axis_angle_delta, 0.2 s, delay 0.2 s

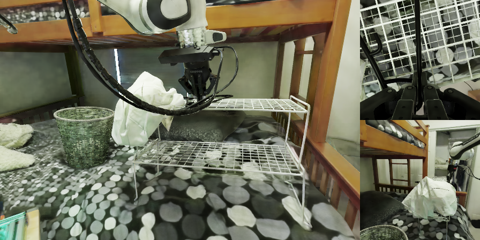R 612 2 397, 17 4 -98, 45 -89 4, 7. Camera 213 -501 538, 51 81 -29, 84 -54 -4

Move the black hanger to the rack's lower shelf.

position: 0.7 -0.4 2.2; rotation: 0.03 0.98 0.18 0.1; gripper: 0.0
